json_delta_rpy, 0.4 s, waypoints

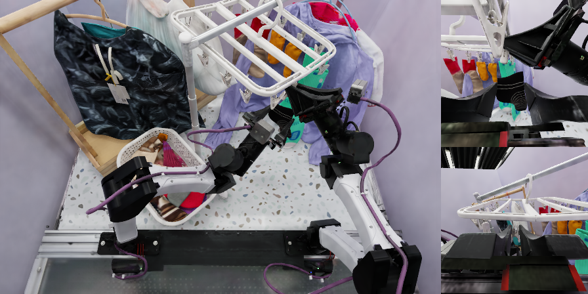R 298 -170 434, 66 54 52, 73 -63 -28, 16. L 277 -151 347, 67 -60 44, -65 -76 -4, 65. Camera -165 16 957, 49 -1 -87, 0 -100 1

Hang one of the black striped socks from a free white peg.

{"right": {"position": {"x": -1.6, "y": 1.4, "z": -0.7}, "rotation": {"roll": -6.1, "pitch": 1.1, "yaw": 1.0}, "grip": 0.00}, "left": {"position": {"x": 0.0, "y": -0.1, "z": 5.2}, "rotation": {"roll": -0.1, "pitch": 0.0, "yaw": -0.1}, "grip": 0.63}}
